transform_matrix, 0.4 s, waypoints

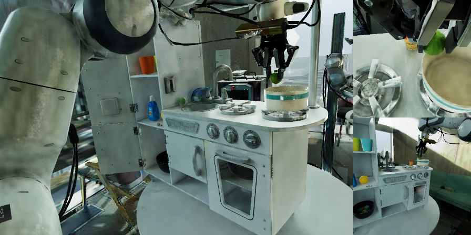R 699 -190 126, 26 3 -97, -23 -97 -9, 36. Camera -65 -387 204, 75 61 -24, 60 -79 -10
matrix: 0.938 -0.233 0.256 0.699 -0.248 -0.968 0.027 -0.190 0.241 -0.089 -0.966 0.126; gripper: 0.036

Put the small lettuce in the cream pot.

matrix: 0.946 -0.230 0.230 0.696 -0.232 -0.973 -0.021 -0.234 0.228 -0.034 -0.973 0.081; gripper: 0.000
